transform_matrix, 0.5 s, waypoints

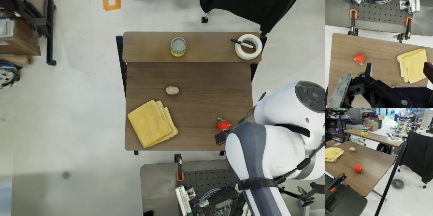R 427 2 380, -21 13 -97, -14 98 16, 90. Camera 419 225 1095, 16 -1 -99, -2 -100 0
matrix: -0.968 -0.145 -0.207 0.427 -0.173 0.976 0.129 0.002 0.183 0.161 -0.970 0.380; gripper: 0.090

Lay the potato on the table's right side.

matrix: -0.879 -0.439 -0.183 0.483 -0.459 0.885 0.081 0.038 0.126 0.155 -0.980 0.318
